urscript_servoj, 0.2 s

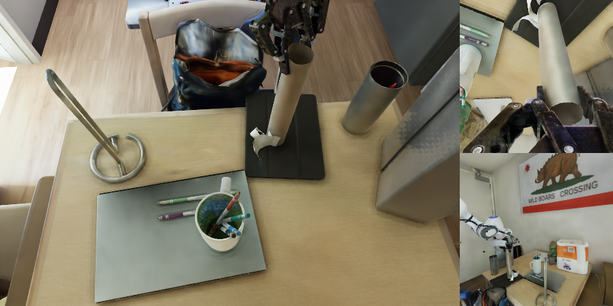R joints -10 10 20 -124 12 158 -32, 648 117 285, 38 21 -90, -48 87 0, 44. Camera 1013 -17 667, -45 2 -89, 6 100 -1
servoj([-0.1764, 0.1717, 0.3410, -2.1695, 0.2090, 2.7582, -0.5648])
rq_move(128)

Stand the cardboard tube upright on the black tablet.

servoj([-0.1863, 0.2049, 0.3576, -2.1613, 0.2450, 2.7943, -0.6099])
rq_move(156)
